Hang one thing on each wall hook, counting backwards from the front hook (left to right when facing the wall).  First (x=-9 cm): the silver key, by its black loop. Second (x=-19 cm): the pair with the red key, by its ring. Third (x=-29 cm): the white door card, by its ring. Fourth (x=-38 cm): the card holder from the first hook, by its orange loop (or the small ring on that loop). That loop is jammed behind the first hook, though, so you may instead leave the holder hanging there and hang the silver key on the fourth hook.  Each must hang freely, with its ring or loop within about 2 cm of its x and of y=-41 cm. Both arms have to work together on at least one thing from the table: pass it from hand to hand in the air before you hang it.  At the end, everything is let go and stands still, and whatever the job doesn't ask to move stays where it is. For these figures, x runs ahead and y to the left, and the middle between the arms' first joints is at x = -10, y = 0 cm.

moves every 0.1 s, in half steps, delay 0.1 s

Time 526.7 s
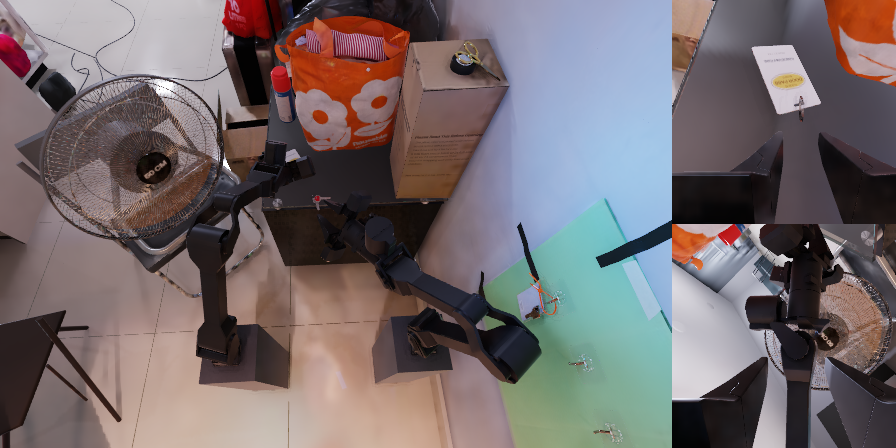C562 R488671353431512571459574447040 L460714415516571569594468511025

hold
L501500504
L501502509
L506512519
L511518528
L512522532
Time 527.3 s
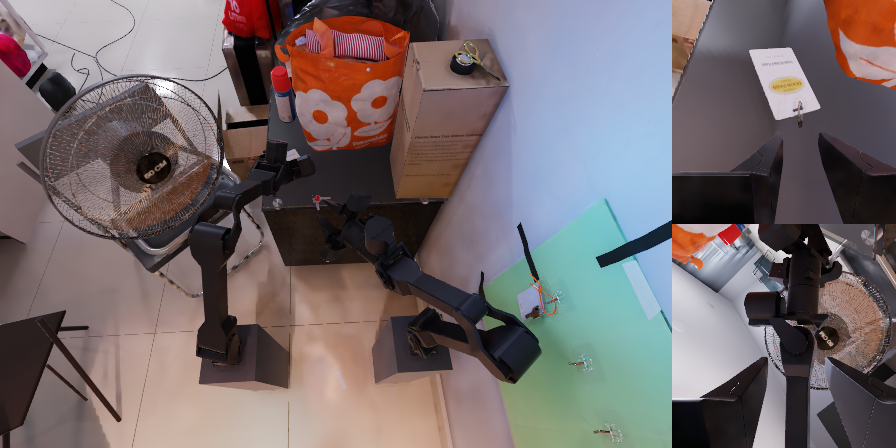C562 R488671353431512571459574447040 L461715418516571569594467511025

L510522531
L506520524500500500495
L505518517500500500495
L503512510
L502506507500500500505
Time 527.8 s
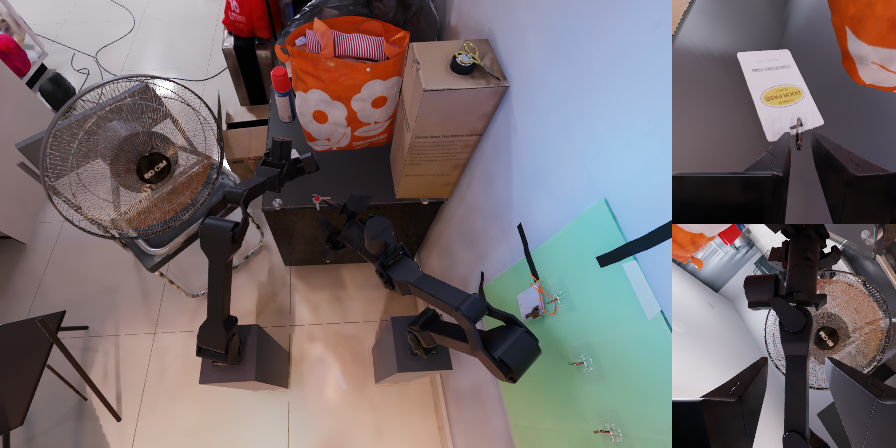C562 R488671353431512571459574447040 L463720423516571569594467511015

L501502503
hold
hold
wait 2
L500504500498500499495
L500502500500500500495
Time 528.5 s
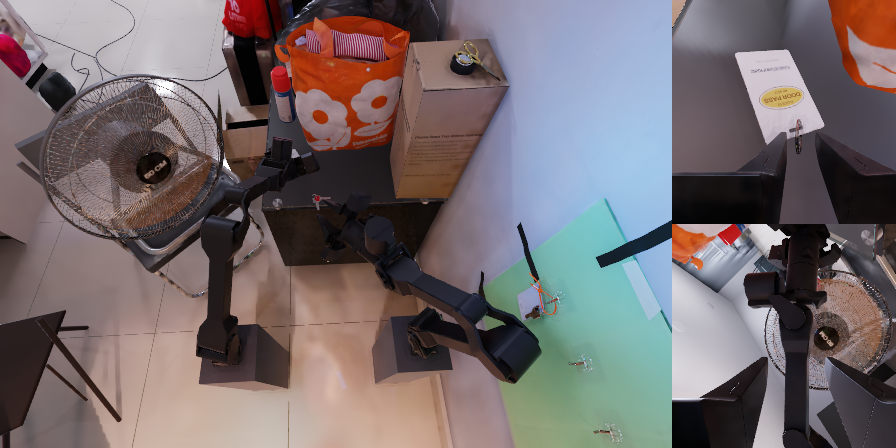C562 R488671353431512571459574447040 L463721424516571569594467511018

L500498500500500500495
L500500500500500500495
L500500500500500500495
L499498502500500500496
hold
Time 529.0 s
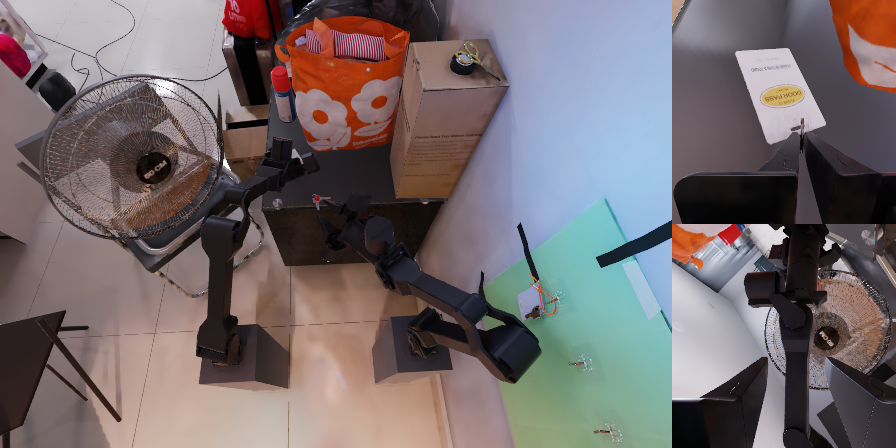C562 R488671353431512571459574447040 L463721424516571569594467512004

hold
hold
hold
L502500501500500500507
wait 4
L500494500
L500490500
L499478497
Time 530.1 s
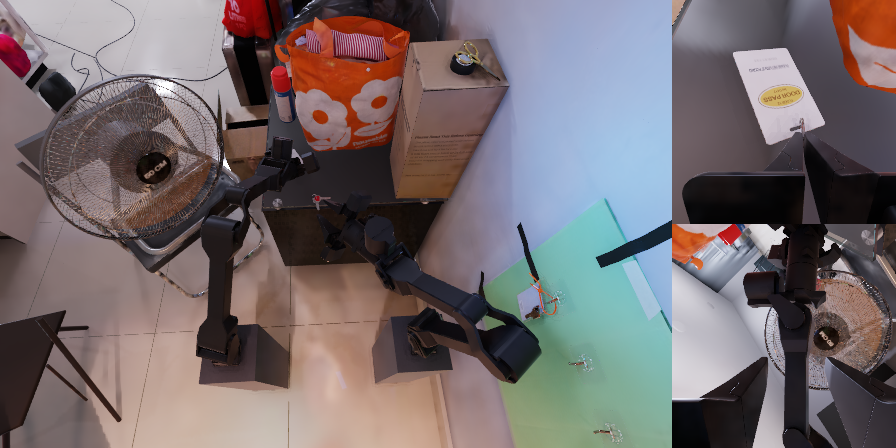C562 R488671353431512571459574447040 L463720424516571569594467512000

L499466497
L498450495
L499442491
L497430486
L495424483
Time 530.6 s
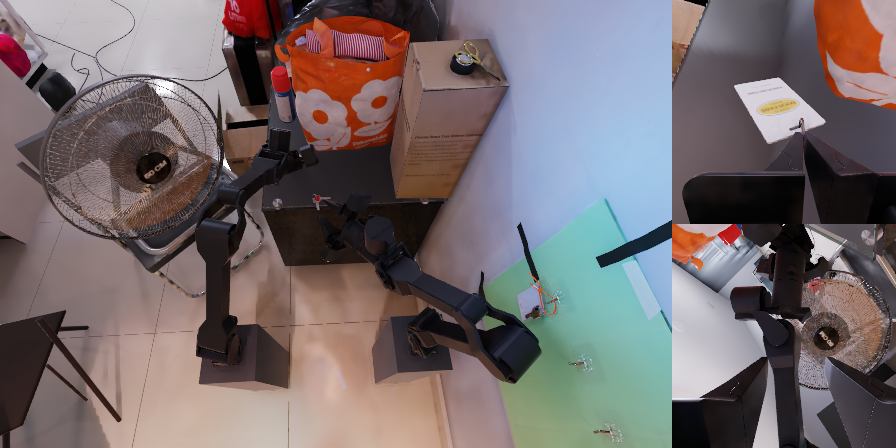C562 R488671353431512571459574447040 L463710423516571568594467512000

L496428482
L497436484
L498452487
L497466490
L498484495
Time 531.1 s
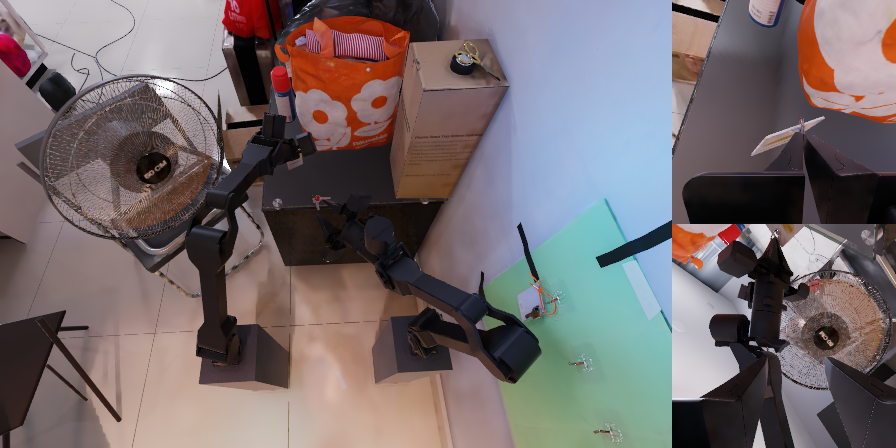C562 R488671353431512571459574447040 L462694420516571569594467511000

L498494499
hold
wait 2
L498492487499508504500
L501486475499516508500
L500472453497532514500
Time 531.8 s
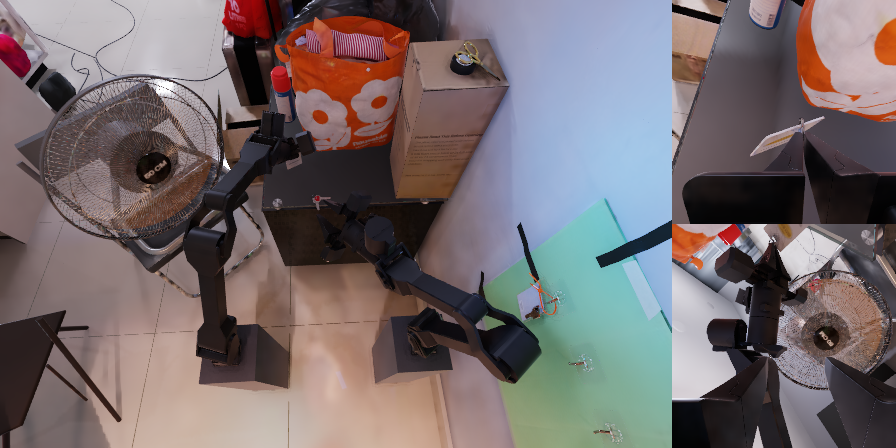C562 R488671353431512571459574447040 L462692418517571568595469509000

L500464436495544519500
L500454417493556525500
L501450409494562528500
L503448403494564528500
L499446404494564528500
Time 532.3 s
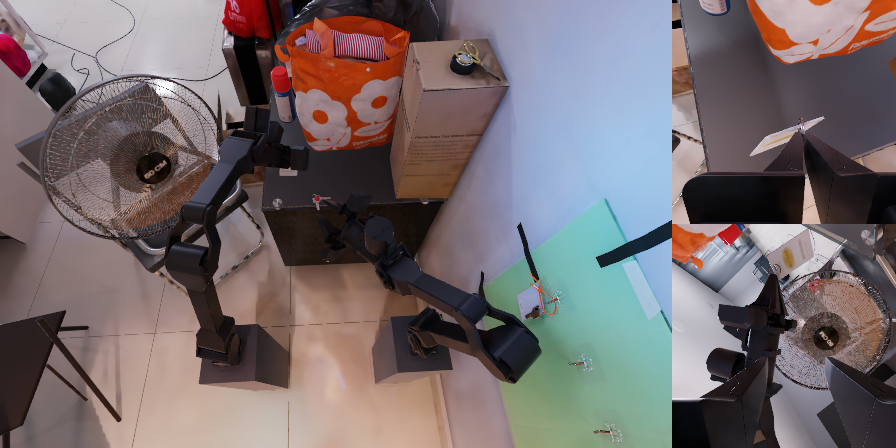C562 R488671353431512571459574447040 L462681400531579553594485468000

L504452408495558526500
L509460410496552524500
R499500502 L521478418496536516500
R497500503 L531490426498524510500
R493502508 L538506435498510506500
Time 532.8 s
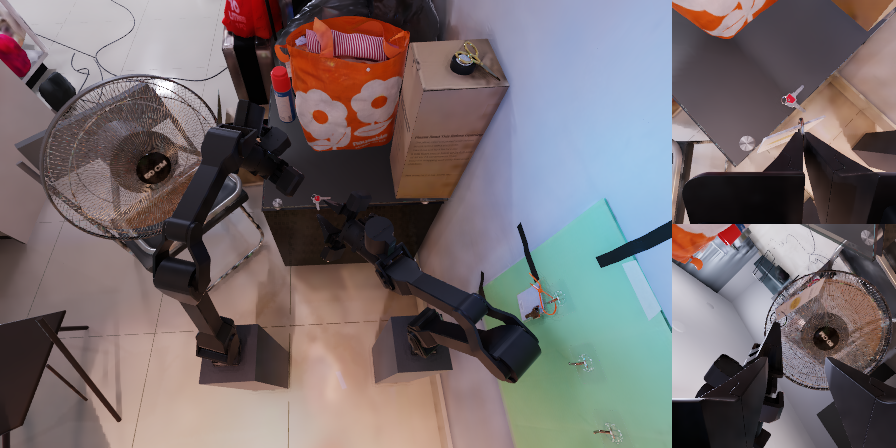C562 R488671353431512571459574447040 L465670378536587535573497431000

R490500511 L543512439
R490500511 L541514447
R490500511 L538512454
R490502509 L527510467
R492500505 L517508476
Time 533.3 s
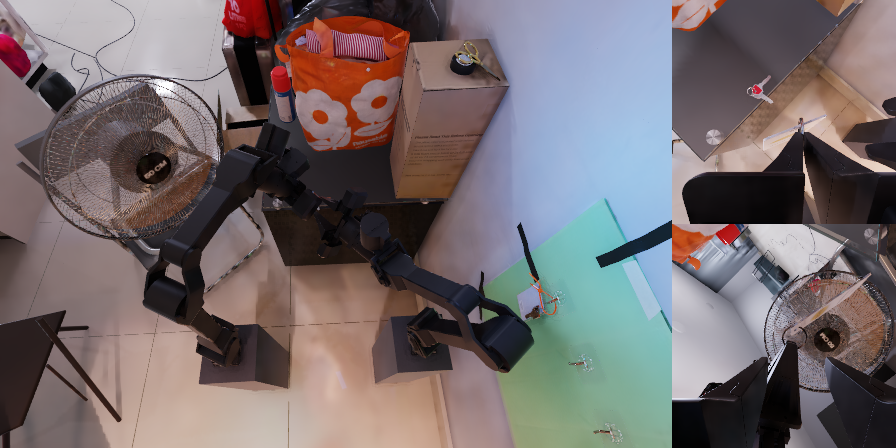C562 R486672356431512571459574447040 L475673365535588533571498429000

R497500503 L507504488
L501502496
hold
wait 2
R497502501
R492502504
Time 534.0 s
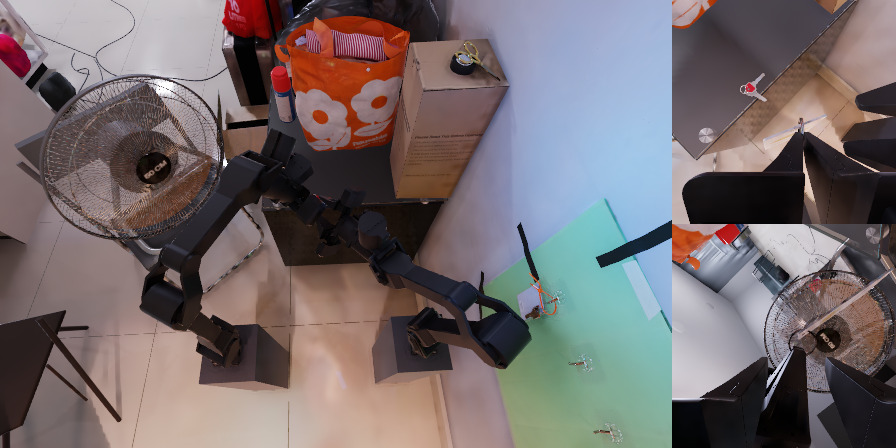C562 R485672356431512571459574447040 L476673363535588534571499429000

R484508509
R476508513
R475508516
R476506519
R481504518
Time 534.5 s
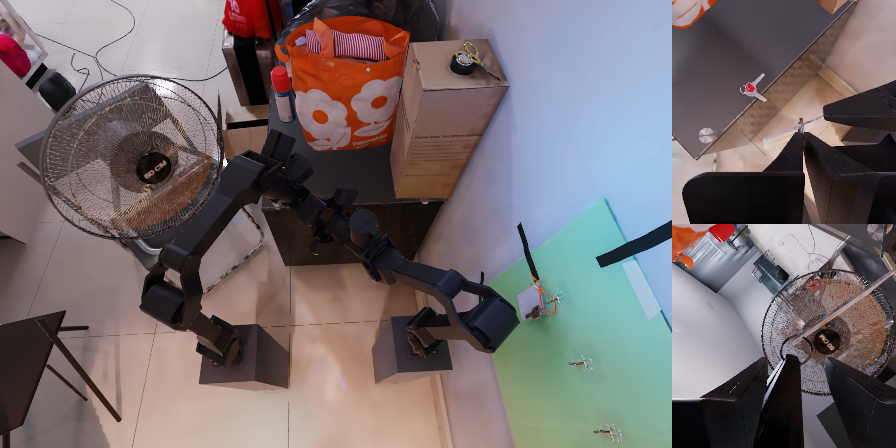C562 R480674359431512571459574447040 L476673363535588534571499429000

R483504517
R488502510
R494502506
R497502503501500498496
hold
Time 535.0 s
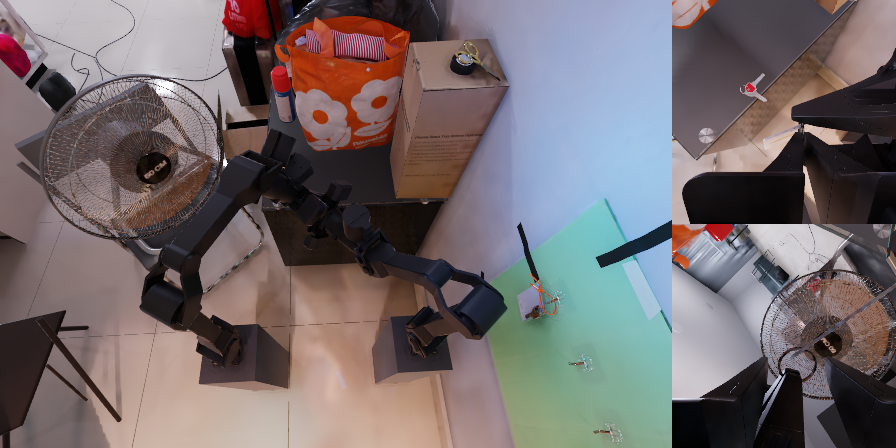C562 R477674362431512571459574447040 L476673363535588534571499429000

hold
hold
hold
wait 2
R500500500500500500495
R500500500500500500495
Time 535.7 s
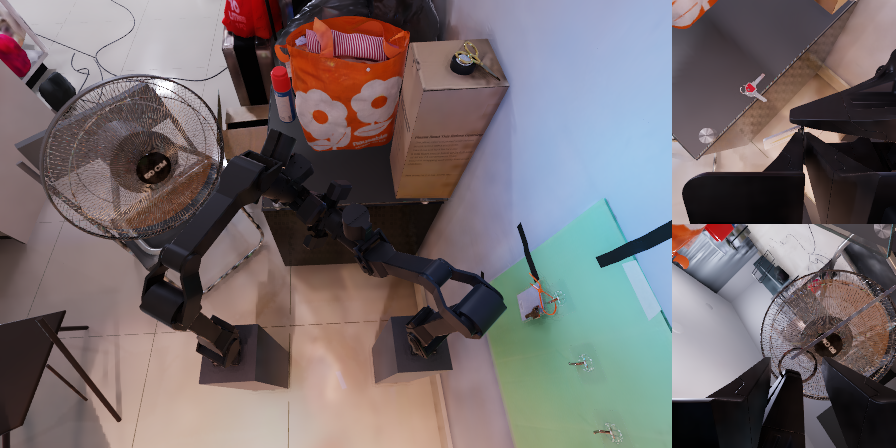C562 R477674362431512571459574447034 L476673363535588534571499429000

R500500500500500500495
R500498500500500500495
R500500500500500500495
R500500500500500500495
R500500500500500500495
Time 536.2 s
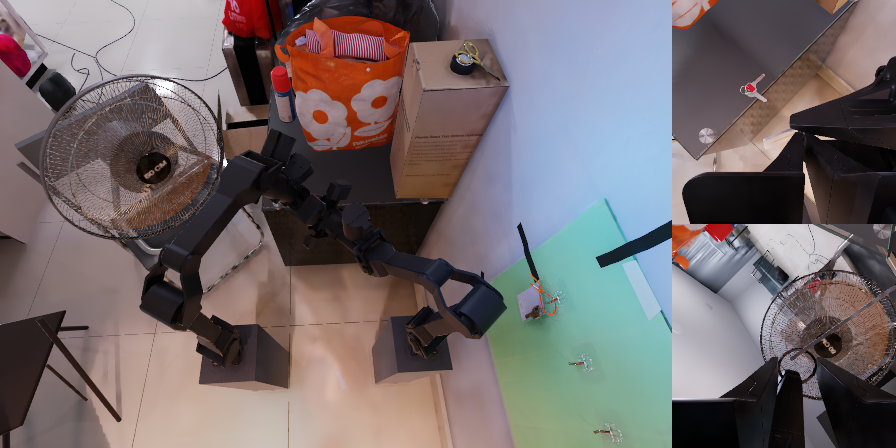C562 R477674362431513571459574447025 L476673363535588534571499429000

R501500498500500500495
R500502500500500500508
hold
hold
hold
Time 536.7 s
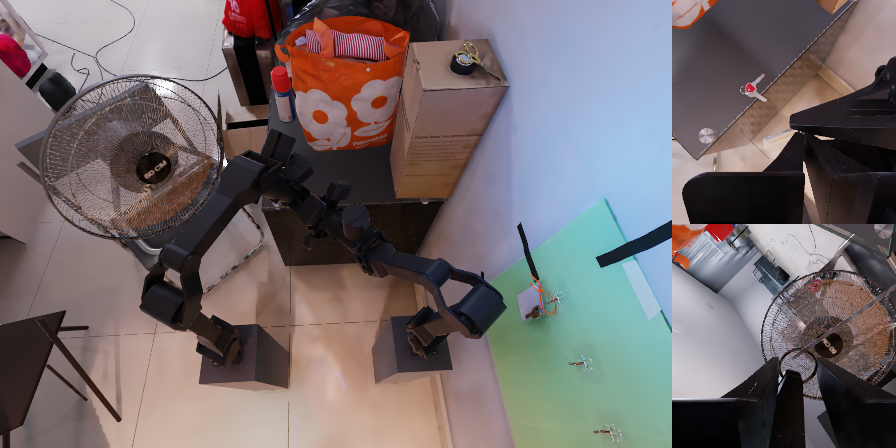C562 R477674362431512571459574447024 L476673363535588534571499429000

hold
L500500500500502500514
L500500500500502500511
L500500500500500500506
hold
L503498499500500500505
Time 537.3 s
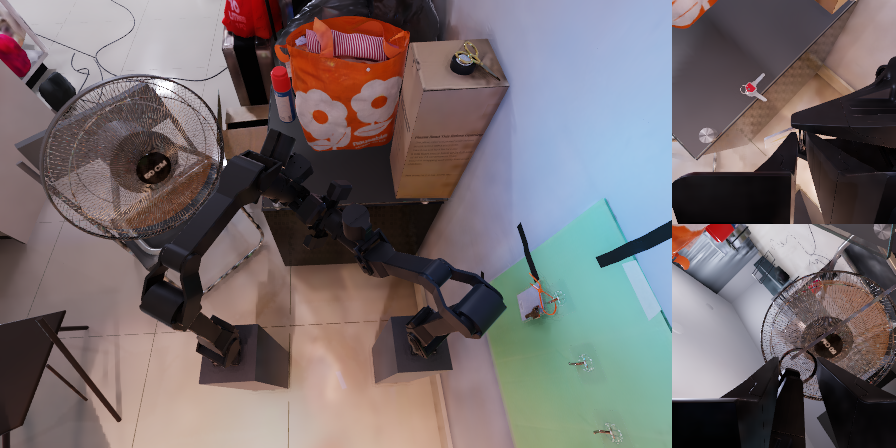C562 R477674362431512571459574447024 L476673363535588533571499429008

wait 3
L498498499
L496494499
L490482492
L486470486
L475458482
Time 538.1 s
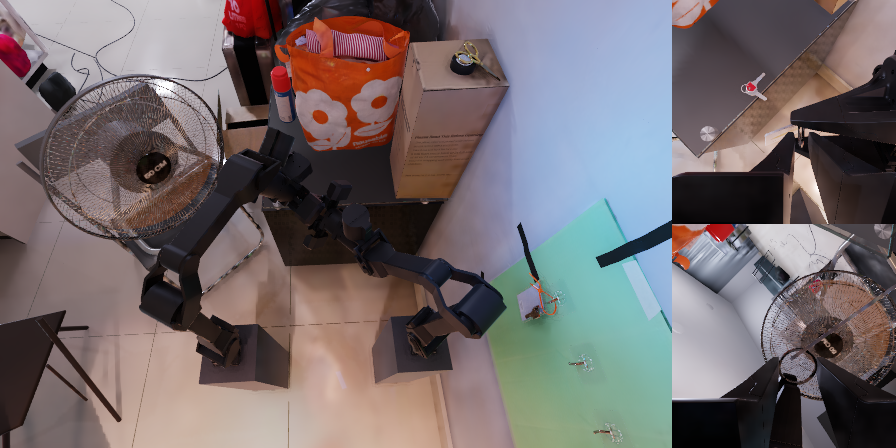C562 R477674363431512571459574447024 L475671362535588533571499430010

L465452479
L472462483
L483476488
L494490494
L497496497
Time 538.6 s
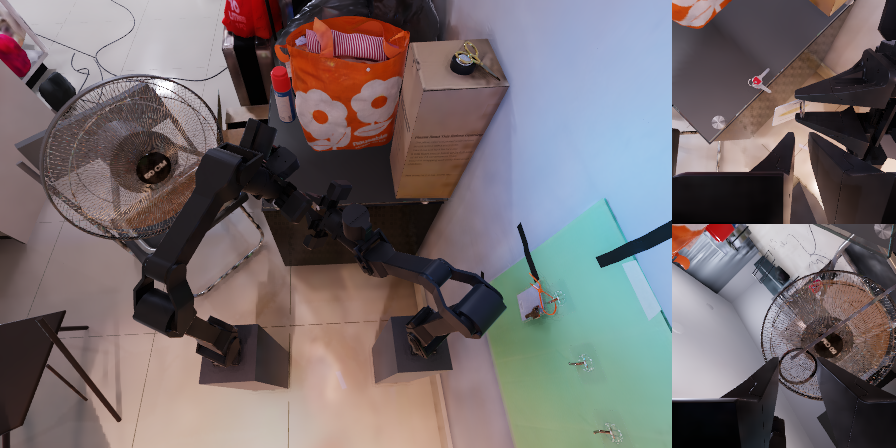C562 R477674363431512571459574447024 L470663358535588533571499430010

hold
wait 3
R512490509498504499500 L489498507503494499500
R522480516497508497500 L476498513503488497500
R546462525493514495500 L456498522506478496500
R565448532490520492500 L439498527510468497500
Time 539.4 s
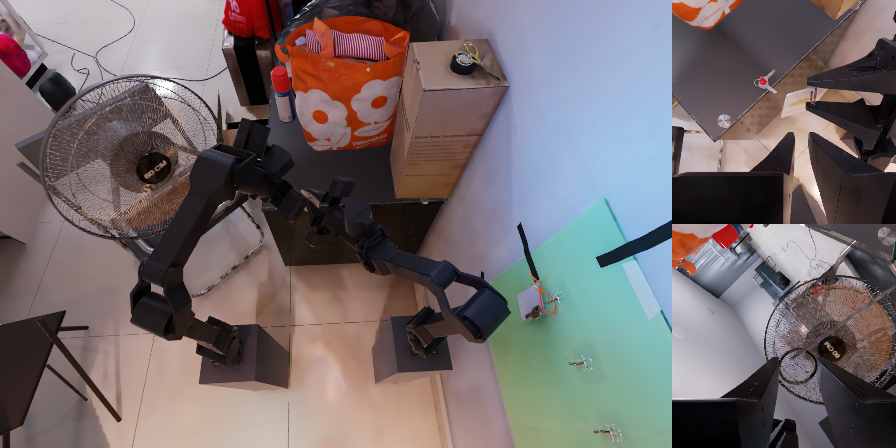C562 R480672364434515573458574447024 L466662360534586537574499433010

R590436526488524491500 L423496531512460496500
R603428514486526491500 L412494532515456495500
R614430497486528491500 L403494526515454493500
R617432483486528491500 L403494522515452493500
R620442467488530491500 L401494515515452493500
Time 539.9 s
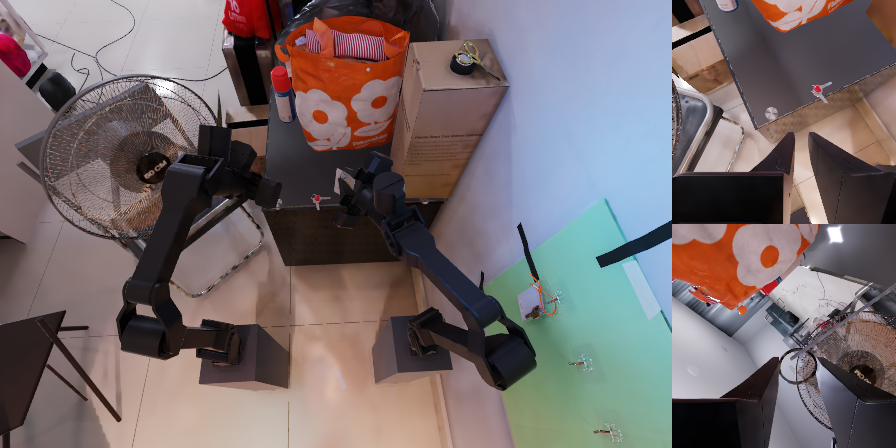C562 R504655368452528583452572449024 L446660367521580557593502464010

R620448456488530491500 L400494511517452494500
R617458441488530493500 L409496503515458495500
R613462430488530493500 L422496499514464497500
R604470414488530493500 L444496497510474497500
R594476404489530494500 L461498496508480496500
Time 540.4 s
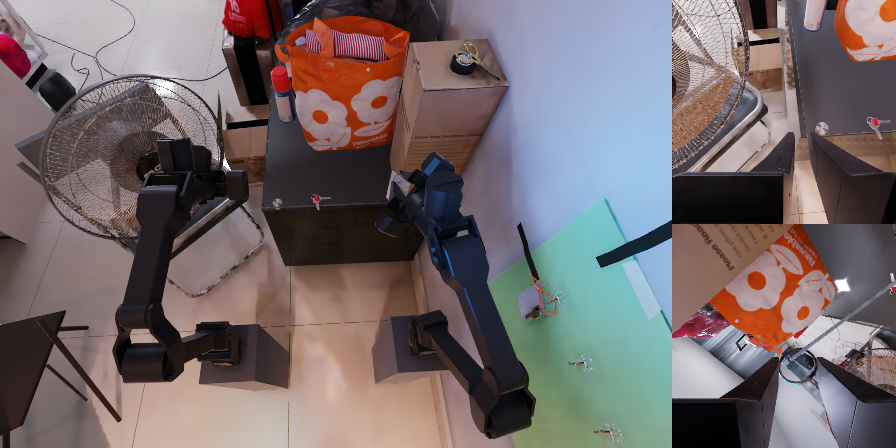C562 R533643354477540589444570455024 L424659368501571571600500499010

R582486391489528496500 L482500498503490499500
R574492384489528496500 L494502500
R559502379487528495500
R548508375489530496500
R540514383490534498500
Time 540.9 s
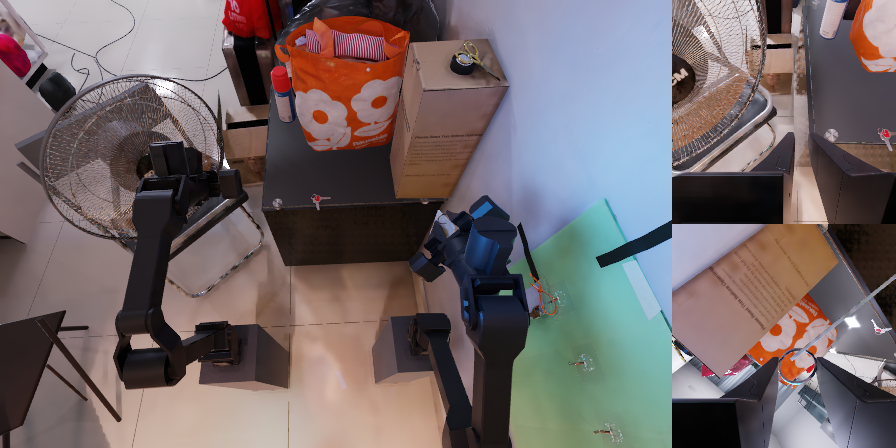C562 R551640324502548588437569464024 L420659368496569572600499506010

R535516393490538498500
R535516421492546499500
R541510440496554499500
R545506457498562499500
R545500463500566500500
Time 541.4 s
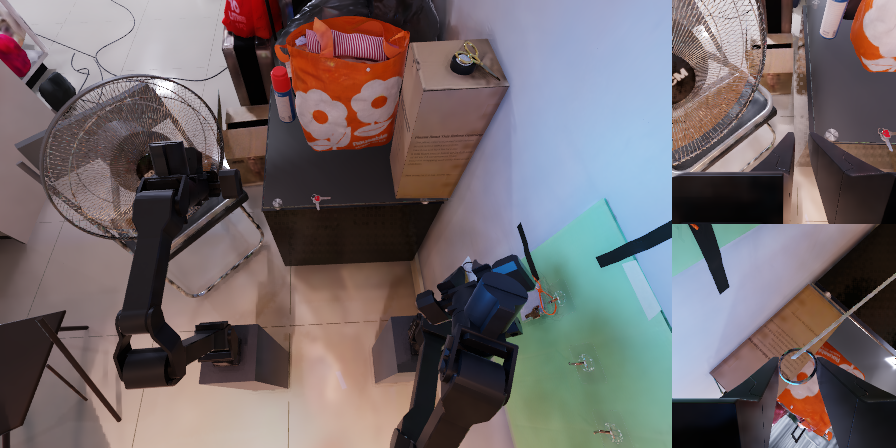C562 R559643303535552577428568487024 L420659368496569572600499506010

R548500462500568500500
R543500458498568499500
R538500454498570499500
R534498448501570498500
R526500446499568497500
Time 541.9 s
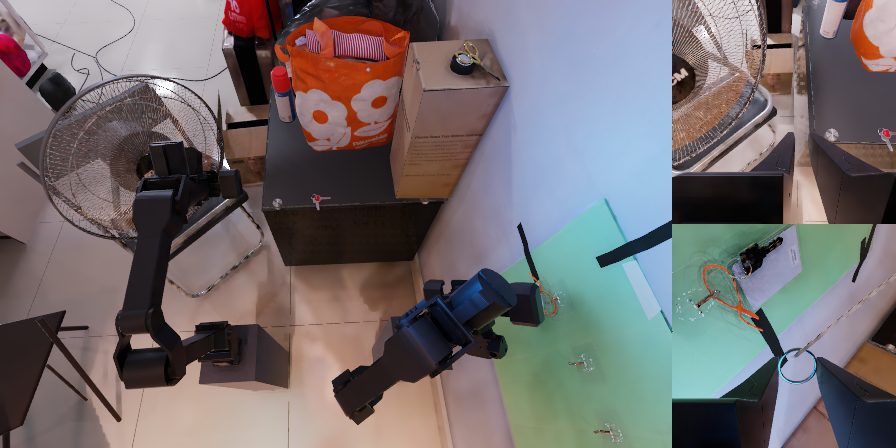C562 R568643294573553543433568530024 L420659368496569572600499506010

R519500443498570499500
R511500440497570501500
R505500440498568499500
R498500440498568499500
R492500440500570500500
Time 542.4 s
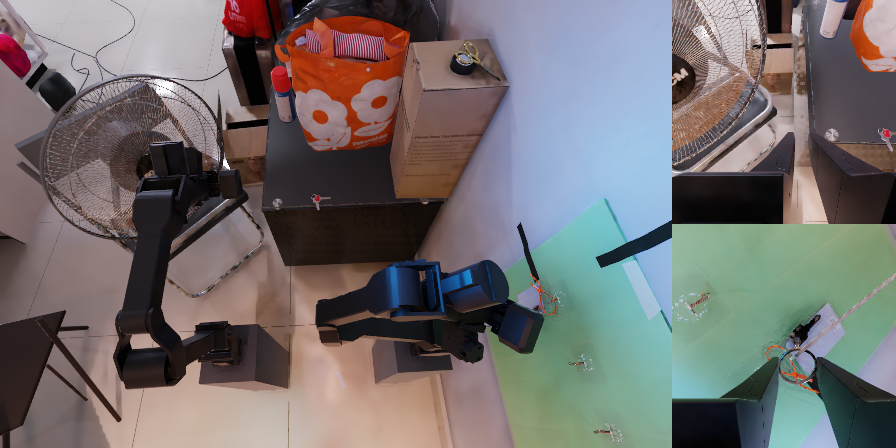C562 R571643283585552498458569559024 L420659368496569572600499506010

R493498444500566500500
R494496447502562501500
R509494446504552499500
R521490444508544496500
R534488436509534493500
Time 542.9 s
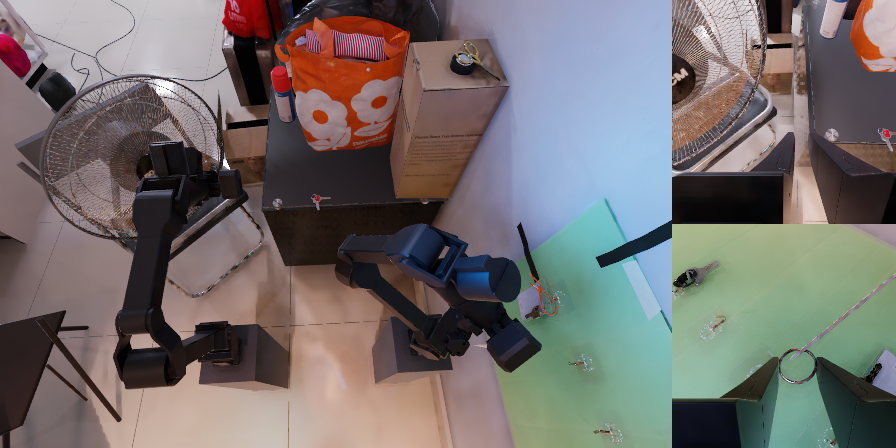C562 R571643271571553454496569573024 L420659368496569572600499506010

R539488429511528493500
R534490425509524493500
R516494450506514494500
R515494446505512491500
R512496438505514491500
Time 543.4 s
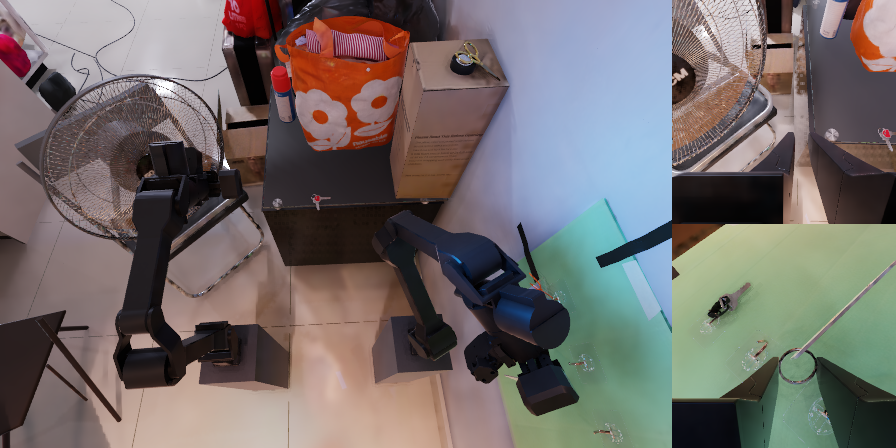C562 R580640255562553442517563576024 L420659368496569572600499506010

R505500427507518492500
R499500449505512493500
R500500466504508495500
R500500483
R500500494
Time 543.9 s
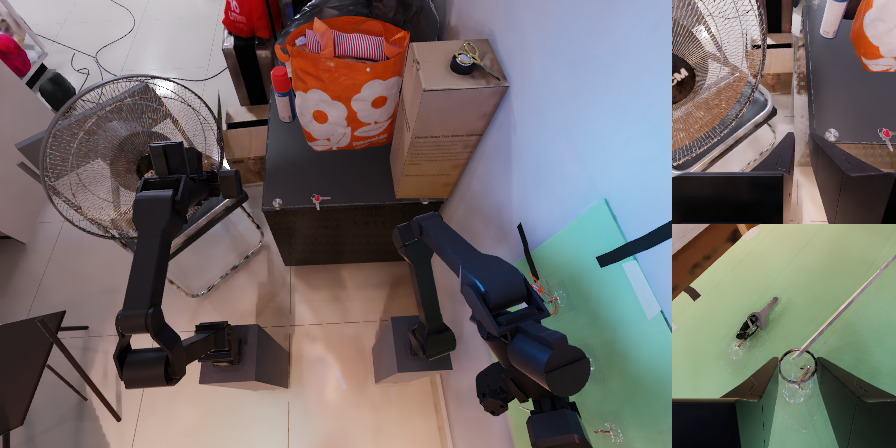C562 R581639242558552438529558576024 L420659368496569572600499506010

hold
hold
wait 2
R504502499499496497500
R509508499499492496500
R518512496502490494500
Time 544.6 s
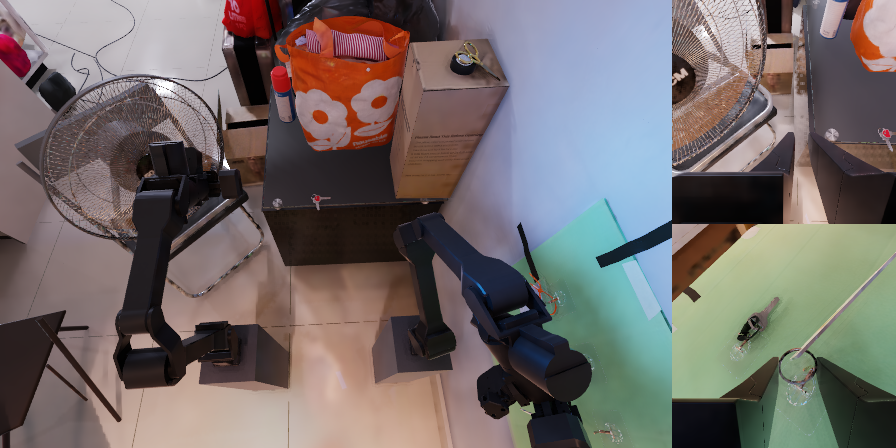C562 R581639241559552438529558576024 L420659368496569572600499506010

R526512492501492496500
R523506496
R517504495
R507502498
hold
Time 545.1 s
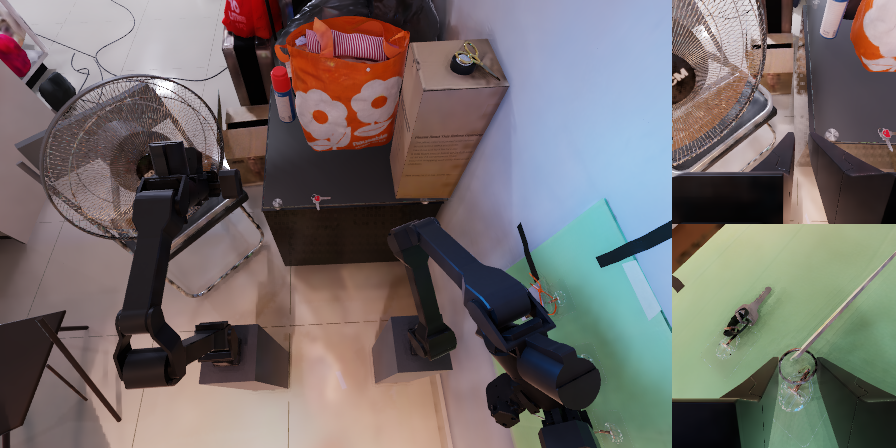C562 R586641240563550441527557578024 L420659368496569572600499506010

hold
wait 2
R504500499
R507502498
R511502500
R511504498
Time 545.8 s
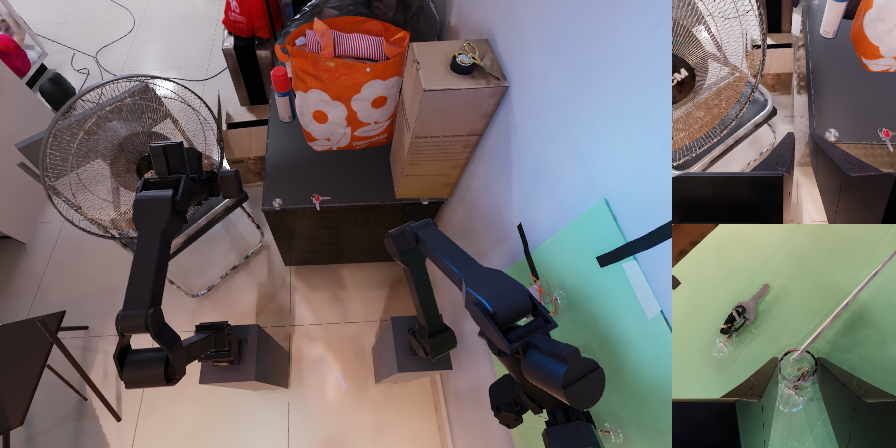C562 R587641240564550442526557578024 L420659368496569572600499506010

R511510498
R509514499
R506512500
R504510499
R501508498
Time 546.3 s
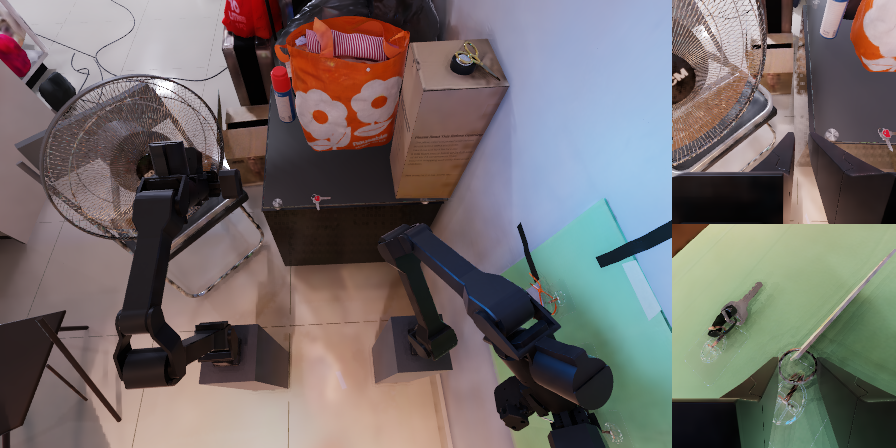C562 R590644239564551442526556578024 L420659368496569572600499506010

R498506499
R498506499
R498504499
R498504499
hold
R500502500502500501514
R500502500502500501511
R498500499500500500505
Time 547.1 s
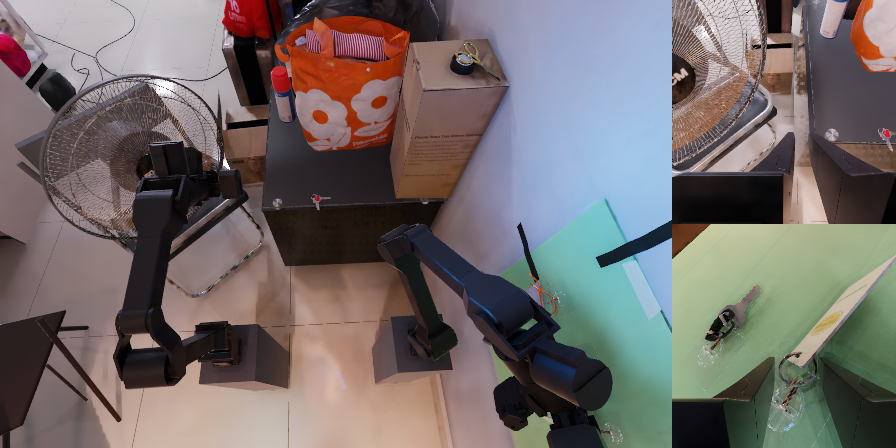C562 R590645239563552442526556579034 L420659368496569572600499506010

R502496501
hold
hold
hold
hold
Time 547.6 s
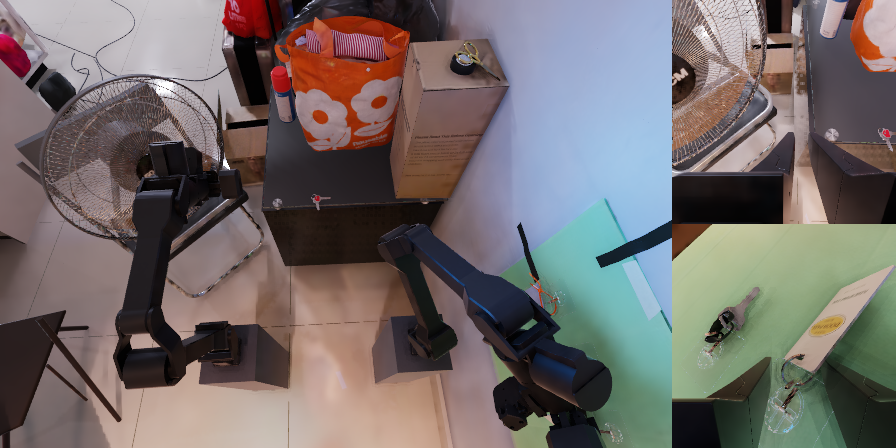C562 R590645239563552442526556579034 L420659368496569572600499506010

R499498502
R497498501
R492494505
R486492510
R477488517499504502500
R470486519499508504500
R464482523497514508500
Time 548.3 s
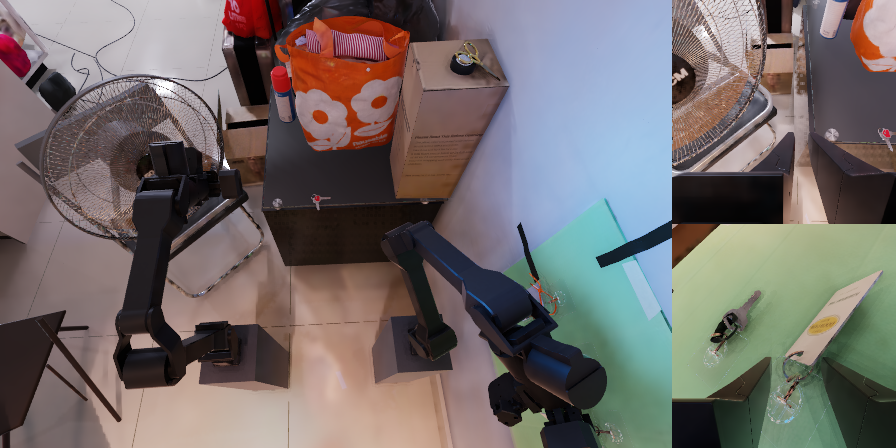C562 R587643241562553442527555579034 L420659368496569572600499506010

R461482524498518510500
R470486517497514508500
R482492508499508504500
R494496504
R499498504
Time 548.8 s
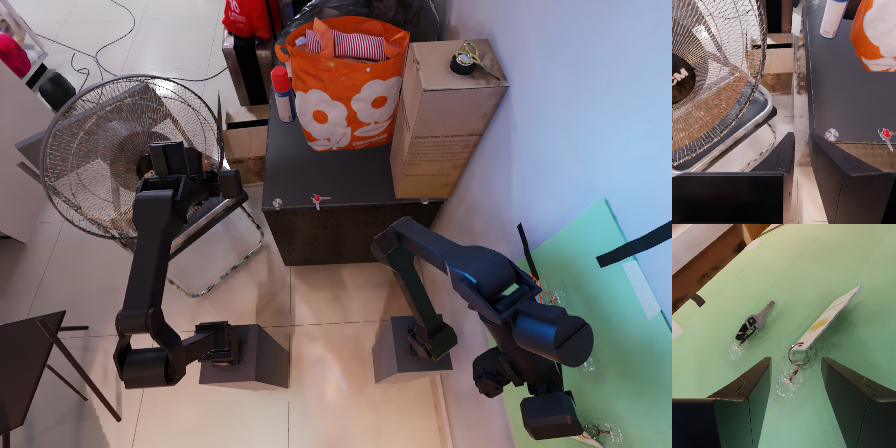C562 R580639246554553434532559574034 L420659368496569572600499506010

hold
hold
hold
hold
R497500514497494503500
R495502526495488507500
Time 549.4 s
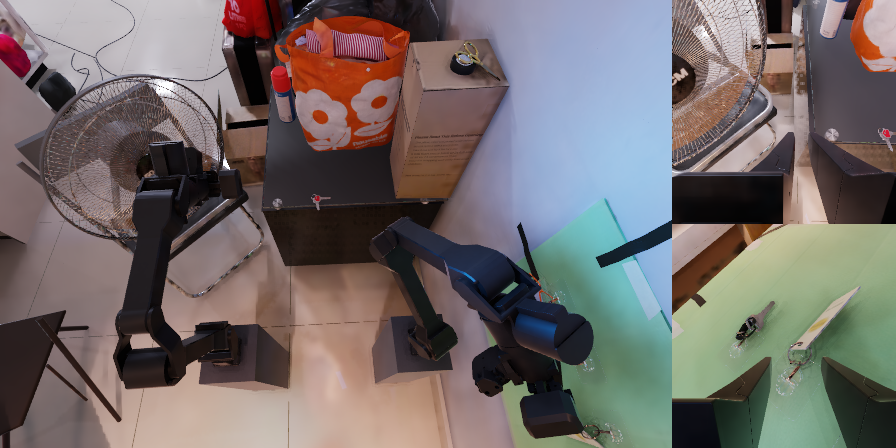C562 R580639247553553434532559574034 L420659368496569572600499506010

R487502553490476511500
R482504572486468516500
R475510587481456518500
R467514590476450519500
R469516580474440518500
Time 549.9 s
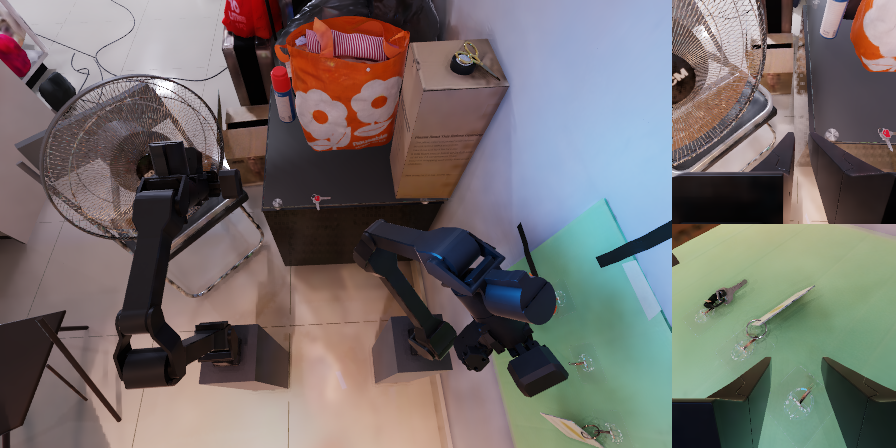C562 R575641262563553443505570571034 L420659368496569572600499506010

R477514575472432518500
R493510566474424514500
R503506563475420510500
R509502563475414506500
R505500562473414503500
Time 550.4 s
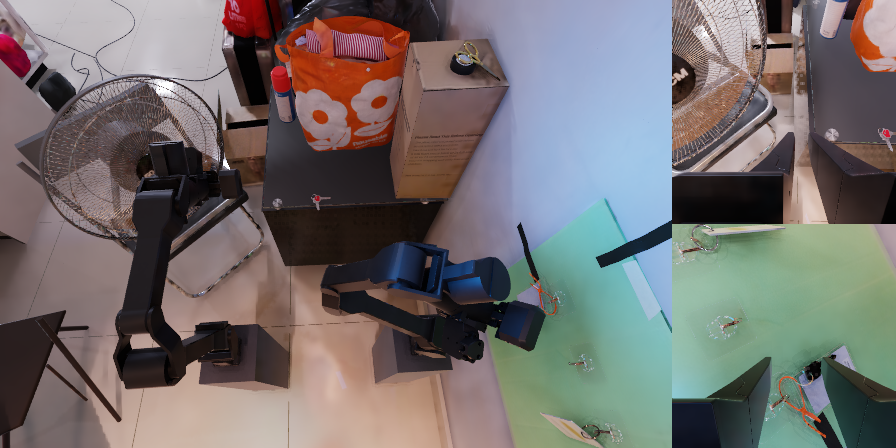C562 R571643277581552474462581545034 L420659368496569572600499506010

R498500563472410501500
R492502563473412499500
R484502560474412495500
R477500558476412491500
R469500555477410487500
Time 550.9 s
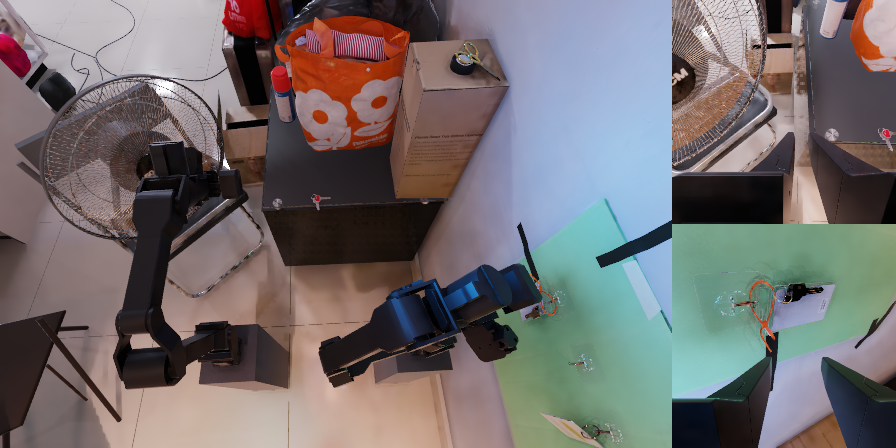C562 R571643290582552526449586488034 L420659368496569572600499506010

R465500549479412486500
R456500544481412482500
R451500540484412479500
R452500533485414477500
R450498531485414476500
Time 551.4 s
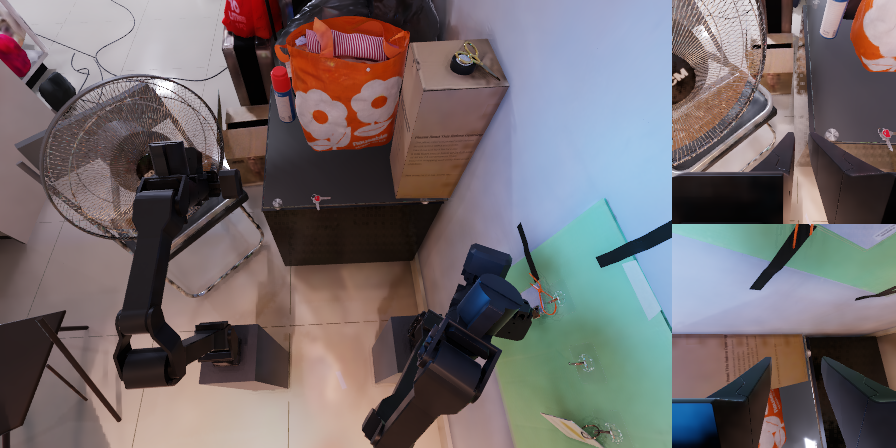C562 R563643300550551570489584446034 L420659368496569572600499506010

R456494533485422471500
R461490537486428467500
R468486546485436465500
R472482554484440462500
R473484563485446458500
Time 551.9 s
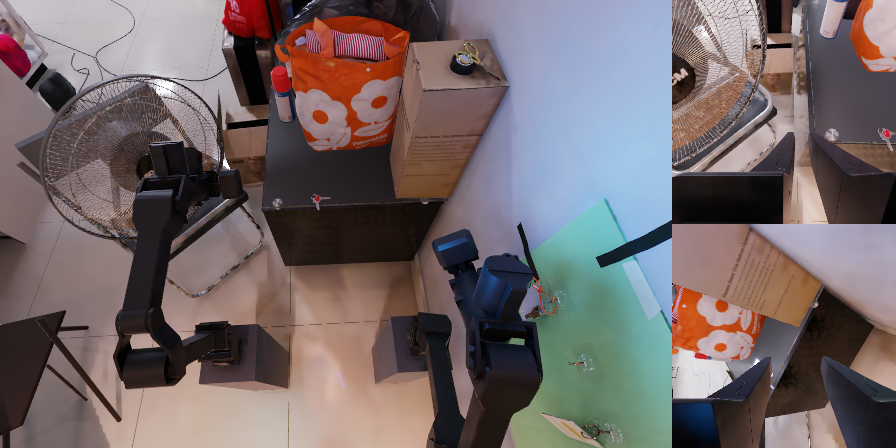C562 R554640311509555583550569449034 L420659368496569572600499506010

R470486566487446459500
R465490566487446459500
R461494567489444460500
R455498566492444459500
R450500567494444459500
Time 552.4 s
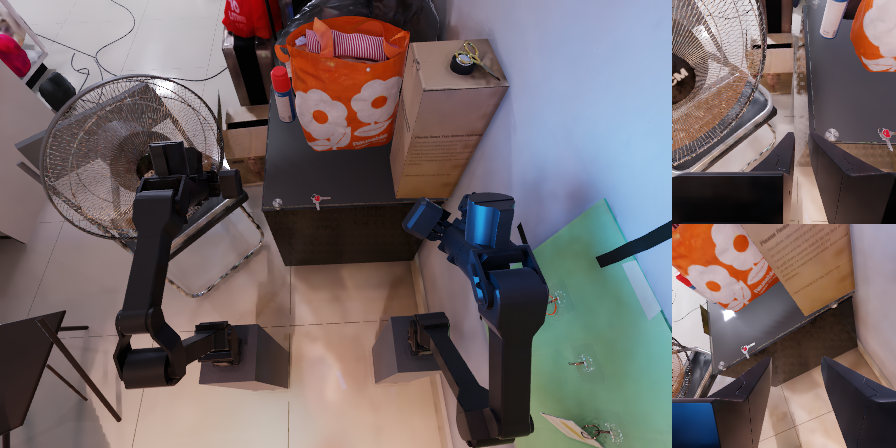C562 R546637328492564576589539476034 L420659368496569572600499506010

R441506564495442460500
R440510561495442462500
R433514556497442463500
R429518555498444463500
R421522552500444464500
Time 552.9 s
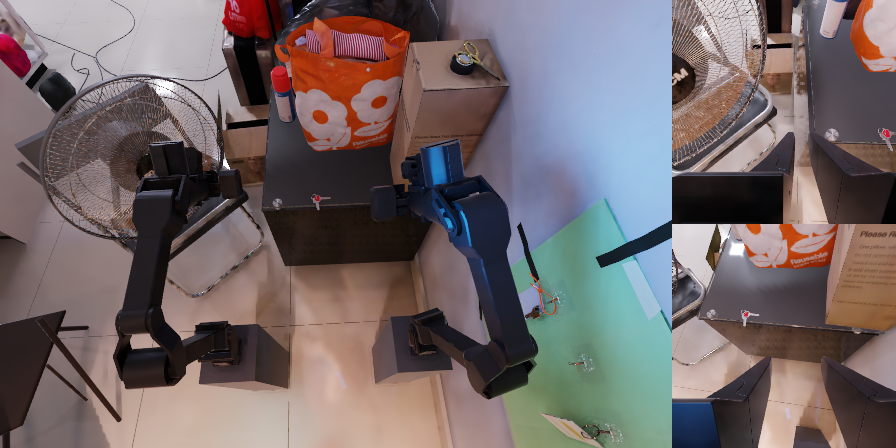C562 R531640346480574564597507523034 L420659368496569572600499506010

R421528552500446466500
R420536556496452471500
R420544562494460476500
R423556570492474482500
R428566576488482485500
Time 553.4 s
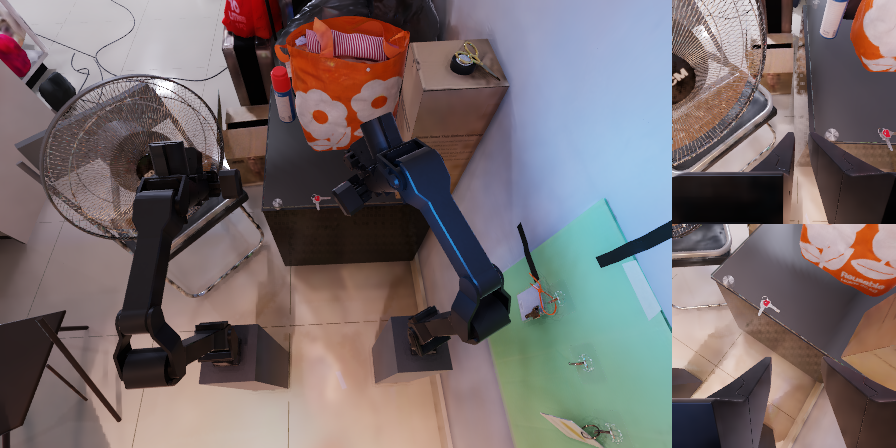C562 R511649361475581552579486560034 L420659368496569572600499506010

R433578578486490486495
R436588577487494489495
R441594570487496489500
R445596563487496489500
R454594551488496491500
